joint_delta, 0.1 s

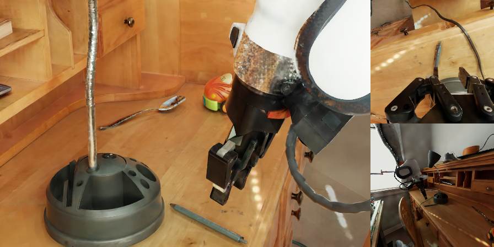R joints -10 10 -6 -157 0 184 4, 440 -133 89, 25 -11 -96, 36 93 -2, 38. Camera 342 473 463, 23 -88 -42, -97 -25 0

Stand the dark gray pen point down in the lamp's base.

R478559516523511549522501
